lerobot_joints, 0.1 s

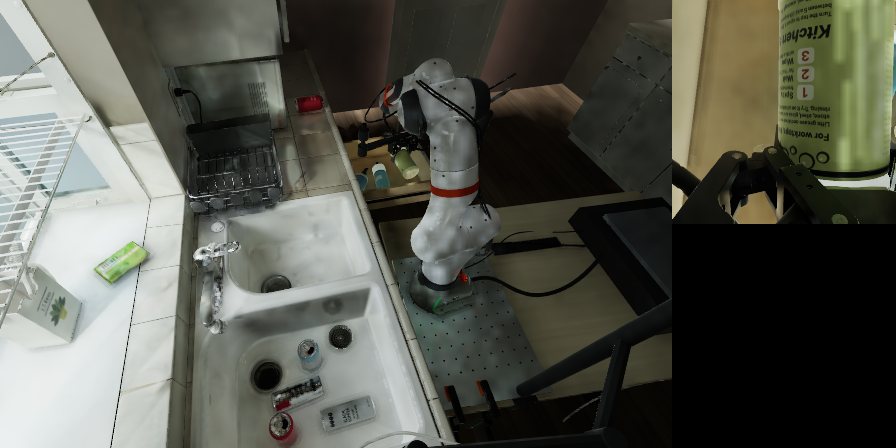R joints -75 27 -23 -109 20 121 -34, -34 -570 -54, 12 19 -97, 96 24 17, 61. Camera 398 486 900, -9 -61 -78, -99 15 0
{"j1.pos": -74.9, "j2.pos": 26.5, "j3.pos": -22.5, "j4.pos": -109.4, "j5.pos": 19.7, "j6.pos": 120.5, "j7.pos": -33.6, "grip.pos": 70}

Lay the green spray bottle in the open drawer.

{"j1.pos": -76.7, "j2.pos": 33.5, "j3.pos": -20.7, "j4.pos": -110.1, "j5.pos": 23.3, "j6.pos": 127.1, "j7.pos": -37.5, "grip.pos": 24}
